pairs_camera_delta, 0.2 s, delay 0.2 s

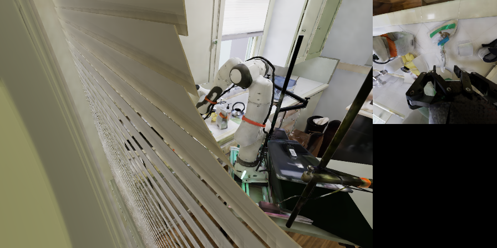R 99 -50 1471, 12 57 81, -81 53 -25, 60. Camera 938, 0 -83 -56

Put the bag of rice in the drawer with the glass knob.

position x=+5 y=+28 z=+33 rotation rx=+0.1 ry=+0.2 rz=+0.2 grip=+1
